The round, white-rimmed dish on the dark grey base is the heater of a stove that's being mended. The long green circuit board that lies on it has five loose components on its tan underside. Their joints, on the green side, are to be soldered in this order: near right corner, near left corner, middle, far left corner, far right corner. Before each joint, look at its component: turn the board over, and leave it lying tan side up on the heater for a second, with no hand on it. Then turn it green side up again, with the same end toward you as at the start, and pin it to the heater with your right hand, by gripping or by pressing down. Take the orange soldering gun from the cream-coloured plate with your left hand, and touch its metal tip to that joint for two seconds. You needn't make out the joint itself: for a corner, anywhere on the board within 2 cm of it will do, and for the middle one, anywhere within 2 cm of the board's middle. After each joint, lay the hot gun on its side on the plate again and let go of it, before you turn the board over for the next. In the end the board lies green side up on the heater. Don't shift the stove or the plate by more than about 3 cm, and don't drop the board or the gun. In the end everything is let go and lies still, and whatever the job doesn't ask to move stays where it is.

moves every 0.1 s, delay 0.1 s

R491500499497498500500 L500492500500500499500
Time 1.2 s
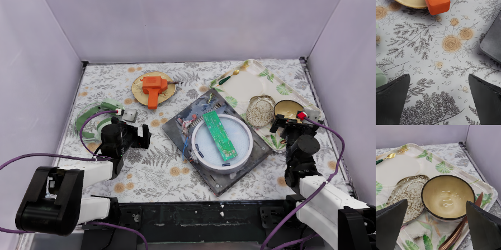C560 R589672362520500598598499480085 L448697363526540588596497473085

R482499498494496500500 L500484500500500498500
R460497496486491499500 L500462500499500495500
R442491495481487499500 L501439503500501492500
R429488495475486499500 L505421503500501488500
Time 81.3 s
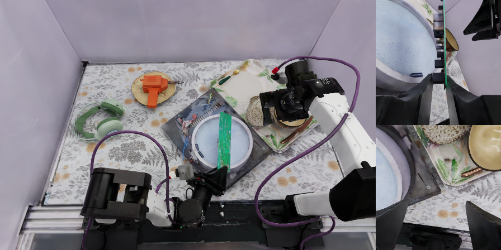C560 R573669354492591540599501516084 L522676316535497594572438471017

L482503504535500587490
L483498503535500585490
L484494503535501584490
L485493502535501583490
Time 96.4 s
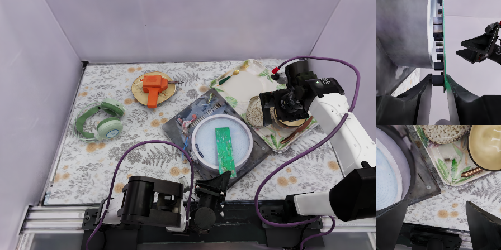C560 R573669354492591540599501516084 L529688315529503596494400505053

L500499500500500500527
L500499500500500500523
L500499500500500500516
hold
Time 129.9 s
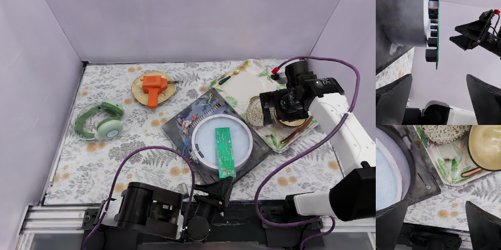C560 R573669354493591540599501516084 L529685306538502592487401507079

L498509500501500508500
L498503500501499504500
L499499500
L500496500
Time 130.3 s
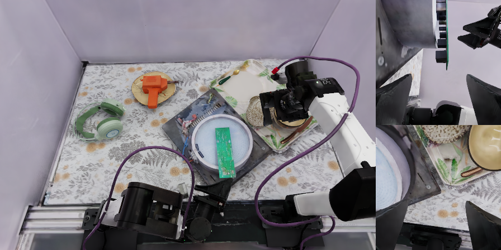C560 R573669354493591540599501516084 L529689306538504592495400506079

L500496500
L500496500
L500496500
L500496500
L500496500
L500496500
L500497500
L500498500
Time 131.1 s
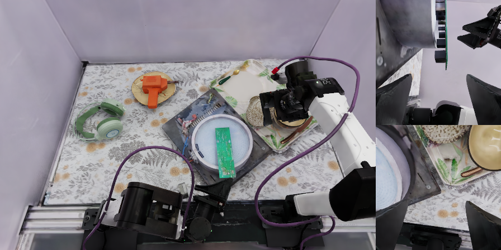C560 R573669354493591540599501516084 L529688306538503592495400506079

hold
hold
hold
hold
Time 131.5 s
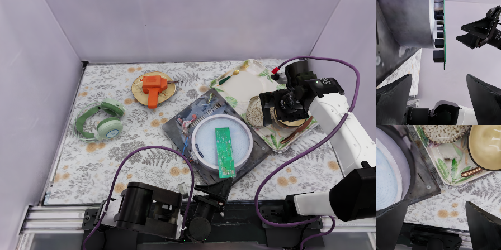C560 R573669354492591540599501516084 L529688306538503592494400506079

L500500503500500500468
L500500507500499500468
L500500512500499500476
L500501518500498500500
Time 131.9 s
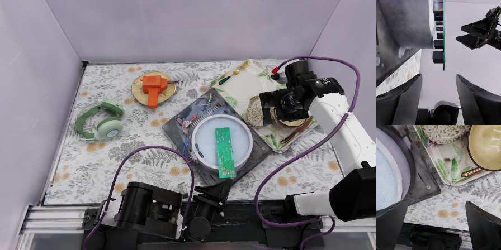C560 R573669354492591540599501516084 L529688307537503593494400506047

L500501519
L501501517499499500500
L502502511
L503502507
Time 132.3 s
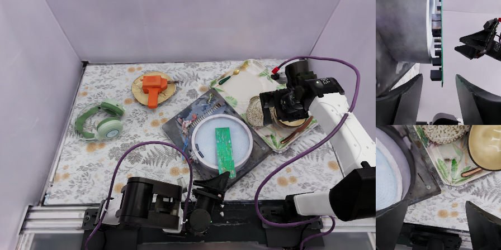C560 R573669354492591540599501516084 L527687313532503595493400505047

L504502503
L504503501
L504503500
L503503500
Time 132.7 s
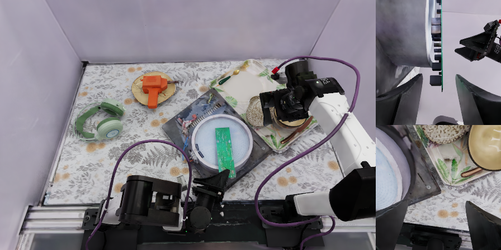C560 R573669354492591540599501516084 L527687314532503595493400506047

L503503500
L503503500
L503502500
L502502500
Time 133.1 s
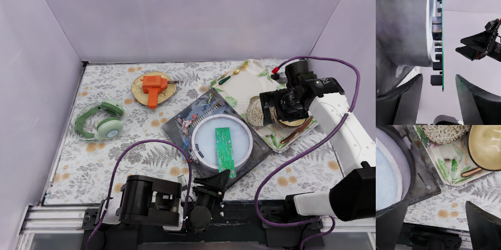C560 R573669354492591540599501516084 L528688314534504594494400506047

hold
hold
hold
hold
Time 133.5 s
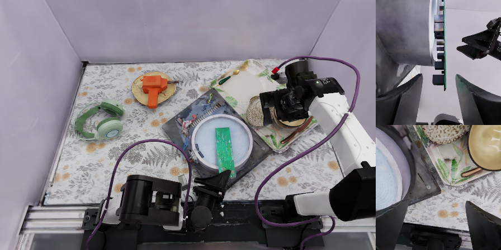C560 R573669354492591540599501516084 L528688314535504594494400507047

L499499500500499500460
L499499500500499500460
L499499500501500500463
L500500500501500500484
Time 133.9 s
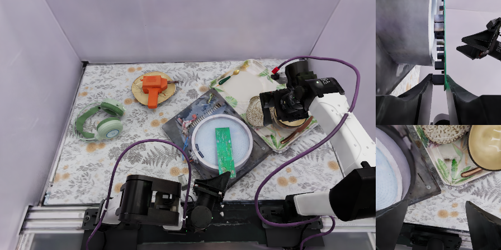C560 R573669354492591540599501516084 L528688314535504594494400507017

L500500500501500500484
L500501500500500501484
hold
hold
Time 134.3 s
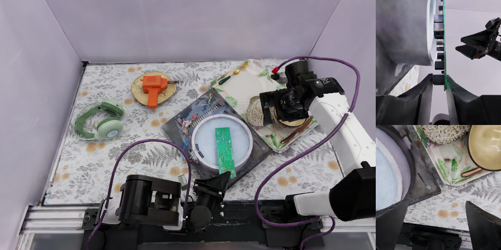C560 R573669354492591540599501516084 L528688314535504594493400507017

L500495500501500500490
L500489500
L498478500506500507490
L496467501510500513490
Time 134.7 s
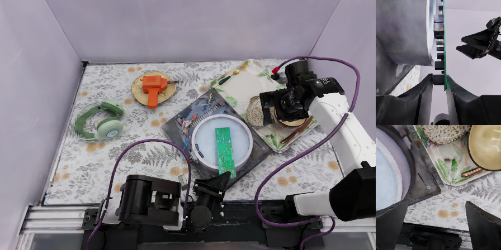C560 R573669354492591540599501516084 L528687314535504594496400505017

L492465502518500532490
L487470503523500549490
L484483505528499566490
L482494505531499577490
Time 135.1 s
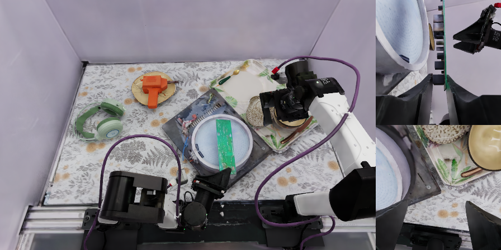C560 R573669354492591540599501516084 L526676315534498594527404488017

L481503505533499584490
L480509505534499589490
L480508505534499590490
L480505505534499589490
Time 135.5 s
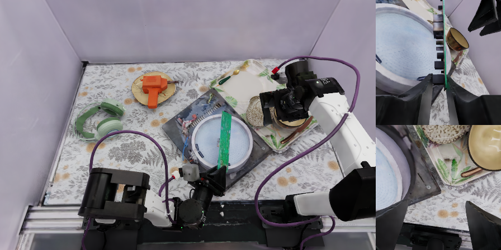C560 R573669354492591540599501516084 L521676316534496594584455468017

L482502504534500588490
L483497504534500586490
L485495503534500585490
L487495502535501584490
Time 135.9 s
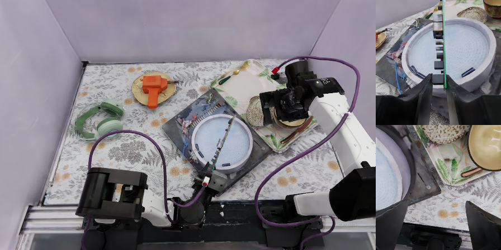C560 R573669354492591540599501516084 L515677319535496593586540469017

L489501500533502583490
L490506500532502581490
L492511499525503565490
L494516498519503551490
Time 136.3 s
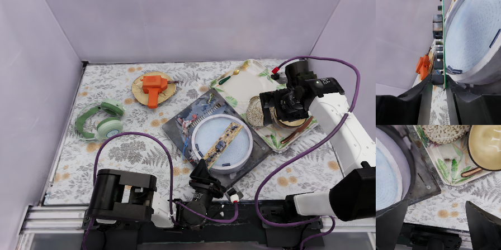C560 R573669354492591540599501516084 L511679320538498593531595489017

L497518497511503531490
L500517496505503516490
L501514496501503506490
L501512496499502502490
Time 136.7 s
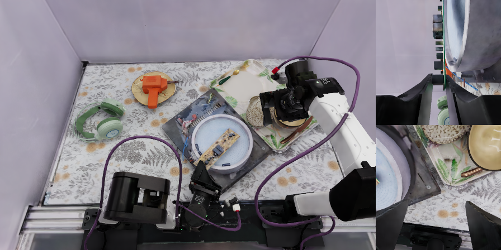C560 R573669354492591540599501516084 L510685320539501592503600498017

L501508496
L501507496
L501506496
L501506496
